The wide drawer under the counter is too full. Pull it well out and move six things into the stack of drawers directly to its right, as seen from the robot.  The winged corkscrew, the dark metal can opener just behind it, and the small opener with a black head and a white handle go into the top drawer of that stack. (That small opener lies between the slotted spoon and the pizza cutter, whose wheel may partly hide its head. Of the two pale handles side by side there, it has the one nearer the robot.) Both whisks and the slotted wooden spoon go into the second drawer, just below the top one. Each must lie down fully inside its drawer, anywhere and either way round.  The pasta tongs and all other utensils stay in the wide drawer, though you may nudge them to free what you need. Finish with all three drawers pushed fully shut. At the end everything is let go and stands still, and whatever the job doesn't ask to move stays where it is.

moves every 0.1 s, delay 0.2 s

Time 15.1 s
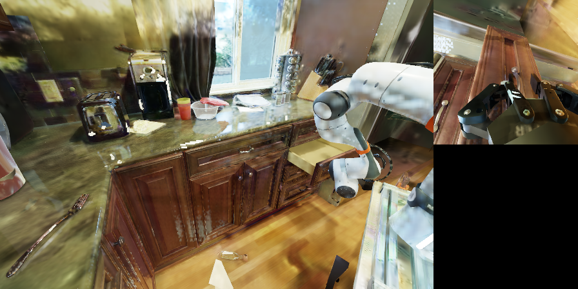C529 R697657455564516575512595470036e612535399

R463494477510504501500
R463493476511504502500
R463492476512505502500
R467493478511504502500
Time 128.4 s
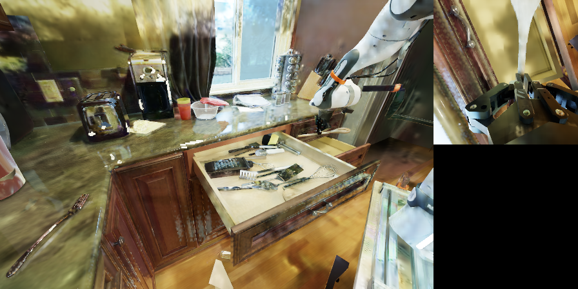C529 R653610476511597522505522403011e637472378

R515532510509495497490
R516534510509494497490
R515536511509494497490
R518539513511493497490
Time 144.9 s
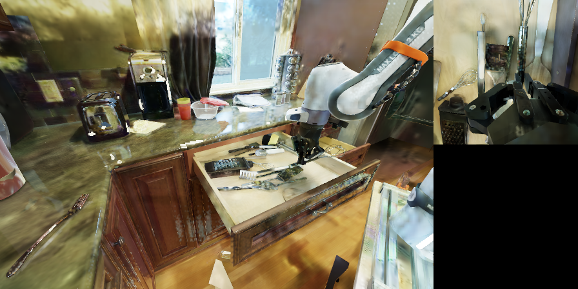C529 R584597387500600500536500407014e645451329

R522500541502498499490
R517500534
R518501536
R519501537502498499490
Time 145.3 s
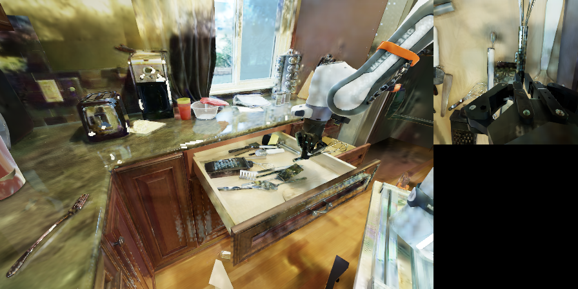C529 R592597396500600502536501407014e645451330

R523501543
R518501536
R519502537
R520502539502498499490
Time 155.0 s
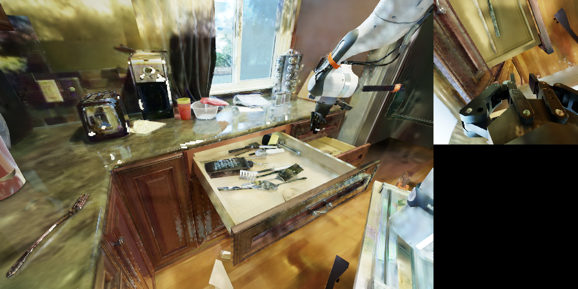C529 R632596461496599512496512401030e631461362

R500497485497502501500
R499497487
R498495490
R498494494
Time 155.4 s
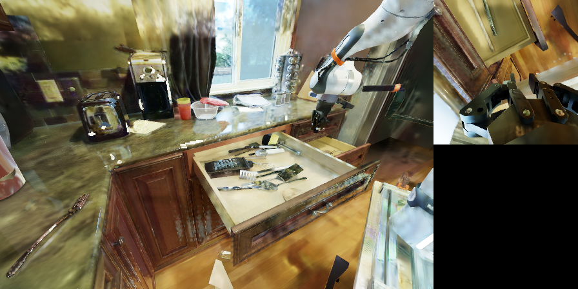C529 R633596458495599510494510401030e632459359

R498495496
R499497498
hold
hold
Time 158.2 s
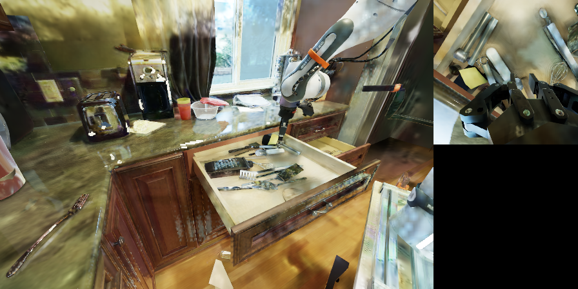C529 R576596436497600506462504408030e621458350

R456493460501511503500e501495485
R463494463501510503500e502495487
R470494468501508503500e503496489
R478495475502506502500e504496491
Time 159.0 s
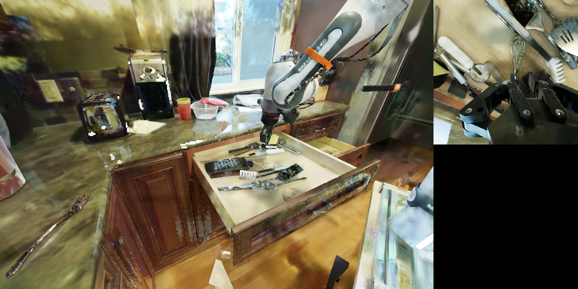C529 R553595416497600507446504416030e618457344

R500496497
R500496497
R500496497
R500496497
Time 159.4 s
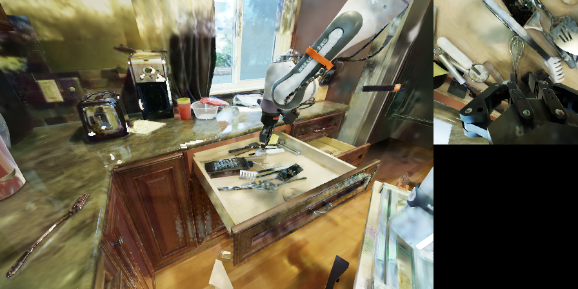C529 R553595416496600507446504416030e618457344

R500497497
R500498498
hold
hold
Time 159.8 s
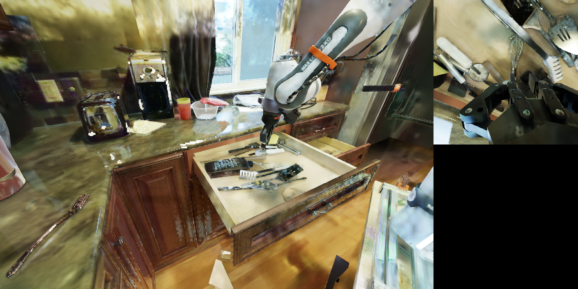C529 R553594416494600508445503416030e619456343

hold
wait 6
R498516503
R496531506500501499500
R495538507
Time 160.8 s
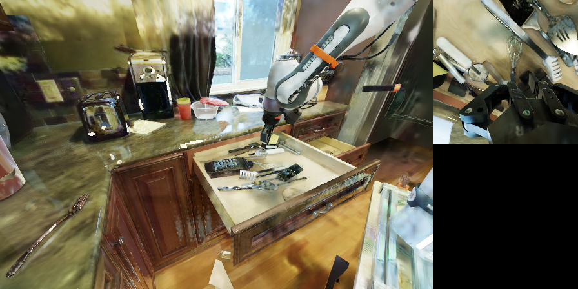C529 R553594415494600508445503417030e618457344

R495546509
R493550511
R492544513
R491546513
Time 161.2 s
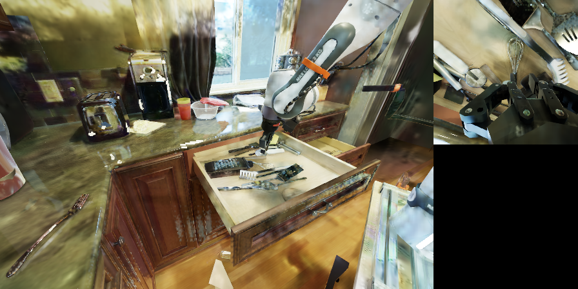C529 R553603415495600508443503418030e613459347

R491548513
R491543512
R493535511
R493526510
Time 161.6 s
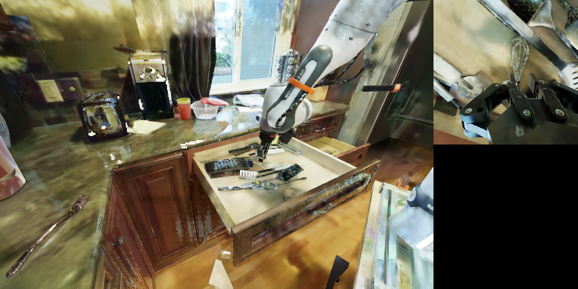C529 R552616417495600508443504418030e605466352

R493516509
R493509508
R494505507
R495503506
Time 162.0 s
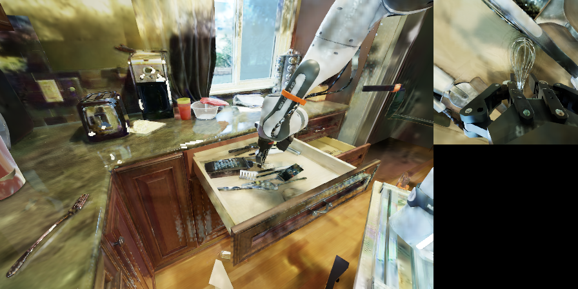C529 R552624418496600508443504418030e600471356

R496503505
R497503503
R498503502
R499503501
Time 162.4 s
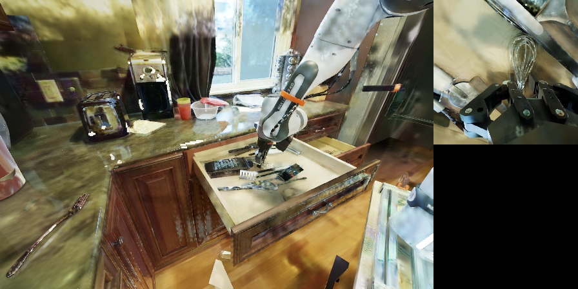C529 R551624418495600508443504418030e600471357

R499502501500499500471
R499502501500499500471
R499502502500499500474
R499502502500499500481
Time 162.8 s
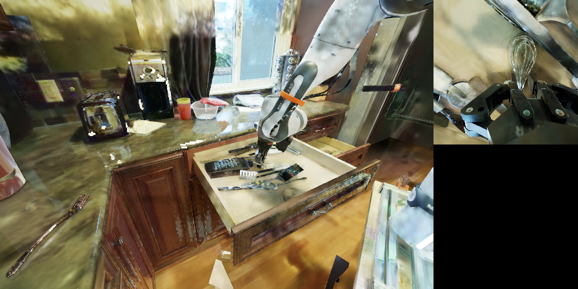C529 R551624418495600508443504418023e599471357

R499502502500499500481
R499502502500499500481
R499502501
R499502501
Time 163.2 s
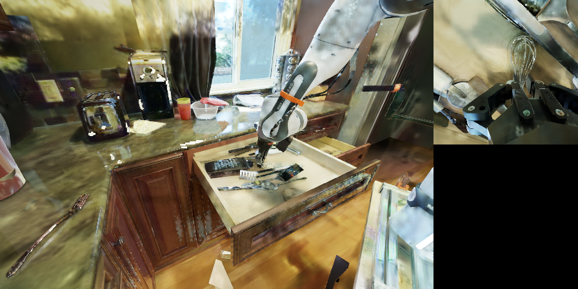C529 R551624418495600508444504417019e599471357

R499502501
hold
R503489503
R507476505
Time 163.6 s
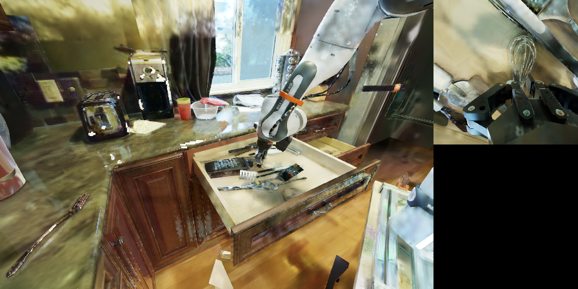C529 R551624419495600508444504417019e599471357

R507456504
R507437502
R505422497
R505414493
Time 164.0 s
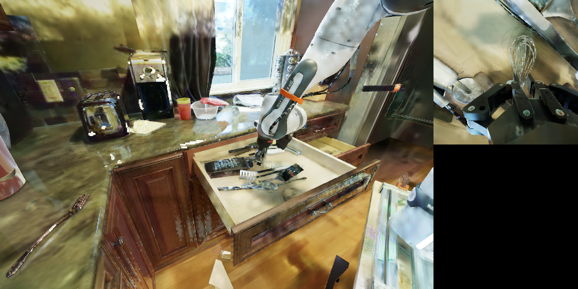C529 R551619421495599509444504417019e602469355

R508434490
R510458488
R513480488
R514493489499502498490
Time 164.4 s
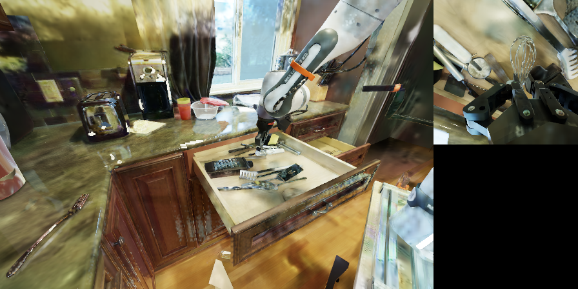C529 R549599423493599508445503416019e611461349

R513497490500502498490
R511495492500502498490
R508493493
R505492495
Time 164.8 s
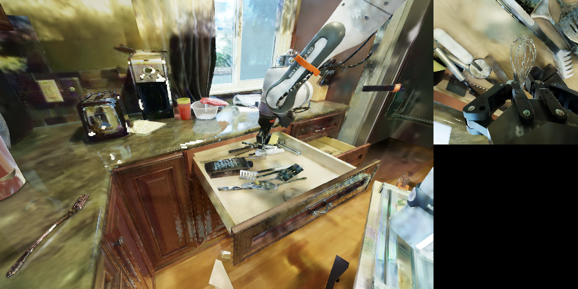C529 R551599421494600508445503417019e613460347

R503493496
R502496498
hold
hold
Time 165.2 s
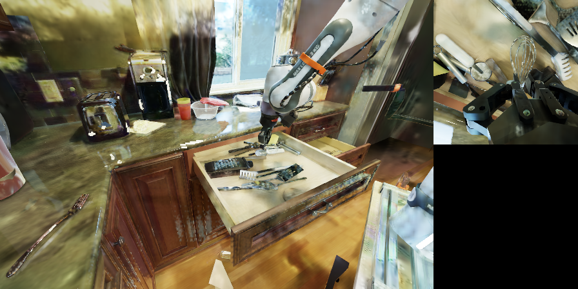C529 R552597420494600508444504417019e615459346

R499502501
R499502501
R499502502
R499502502
R499502502
R499502502
R499502502
R499502502
R512502509500499500490
R524501517500497500490
R536500524500496500490
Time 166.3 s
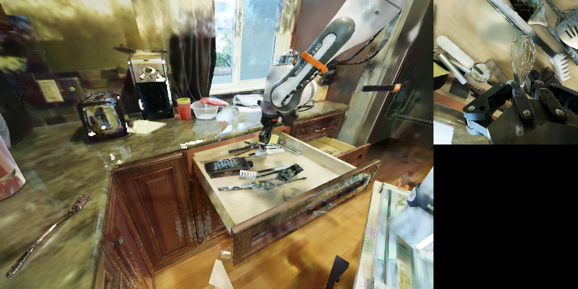C529 R553597419495600508444503417019e616458346

R532499520500496501490
R534499519500496501490
R534498517500495502490
R537498518499495503490
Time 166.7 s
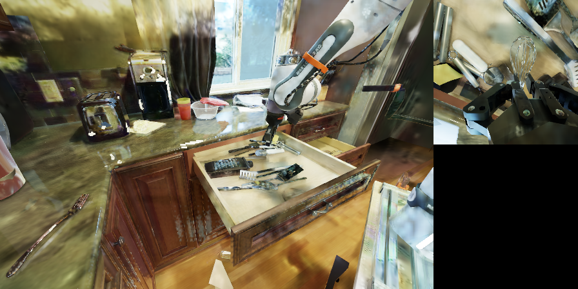C529 R563598427496600508446505416019e617458348

R529497513499496503490
R530496514500496504490
R531495515500495504490
R536495517500495504490
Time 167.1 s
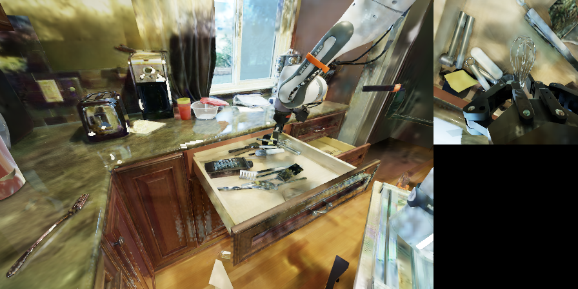C529 R573598433497600508449505414019e619458350

R529495514500496504490
R530495514500496504490
R531495515500495504490
R536495518500495503490
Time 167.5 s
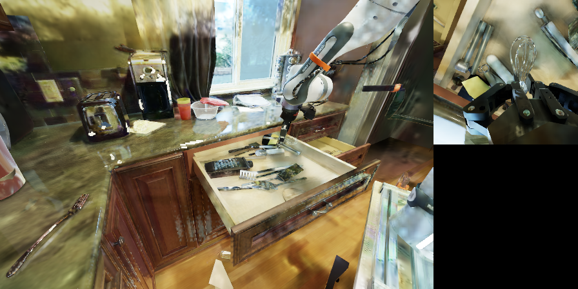C529 R582598438496600507452504413019e621458352

R528495514500496503490
R529495516500496503490
R529495518500495503490
R534495522500495503490
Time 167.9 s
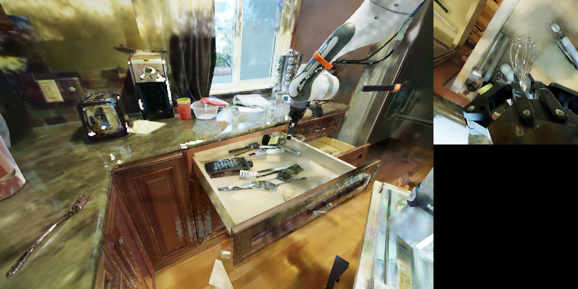C529 R594598443495600507455504411019e624458353

R527495519500496503490
R528496521500496503490
R529498523500495503490
R534499526500495503490
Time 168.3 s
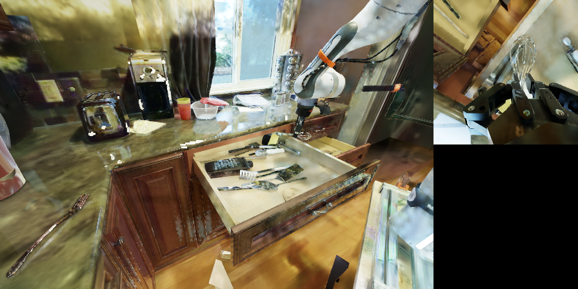C529 R604597448494600507459504409019e626458355

R527500522500496502490
R529501524500496502490
R529501525500495503490
R533500528500495503490
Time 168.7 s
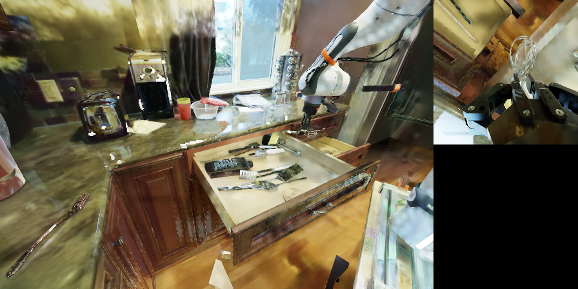C529 R614597453493600507462504408019e628459358

R527500524500496503490
R529503524500496502490
R530507525501495501490
R532509526501495501490
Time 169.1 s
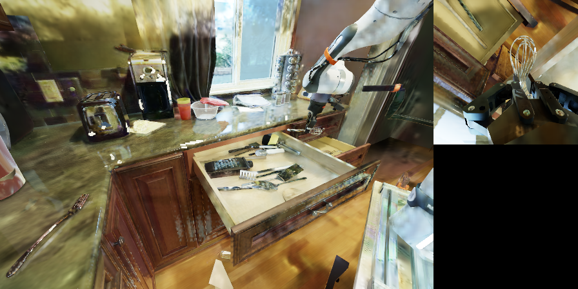C529 R624597459492599506465503406019e629461361

R532520523502495500490
R530529520503495499490
R527535518503496498490
R525541518505496497490
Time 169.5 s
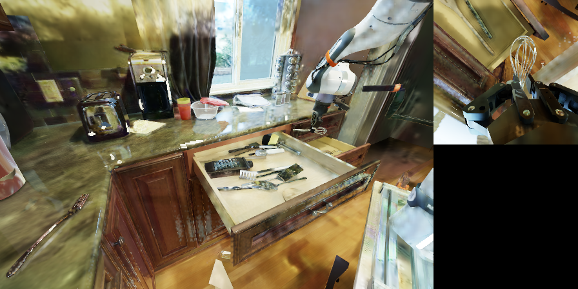C529 R635600463494600506469504405019e629464367

R523543518506496496490
R523545517506496496490
R516534515505497497490
R517533515505497497490
